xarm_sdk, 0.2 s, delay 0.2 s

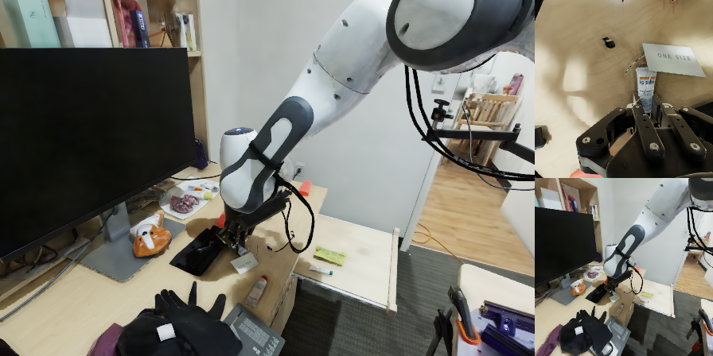R 650 -71 13, 0 0 -100, 18 98 0, 19. Camera 267 386 550, 48 -74 -46, -82 -57 5
arm.set_servo_cartesian([649.9, -70.9, 13.2, 180.0, 0.1, 169.4])
arm.set_gripper_position(185)

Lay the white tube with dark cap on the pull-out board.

arm.set_servo_cartesian([651.4, -93.4, 23.2, 180.0, 0.1, 169.4])
arm.set_gripper_position(0)
